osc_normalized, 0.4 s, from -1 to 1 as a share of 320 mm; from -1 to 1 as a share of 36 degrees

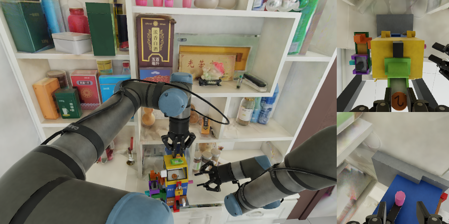R 476 -108 111, 25 77 -58, -86 -9 -50, 44. L 447 6 311, -9 -1 -100, 11 -99 0, 23. Camera -95 108 817, 86 -9 -50, -8 -100 3

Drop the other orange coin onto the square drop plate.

[0.000, 0.000, 0.000, 0.000, 0.000, 0.000, -0.01, 0.001, 0.001, -0.013, 0.000, 0.000, 0.000, 1.00]
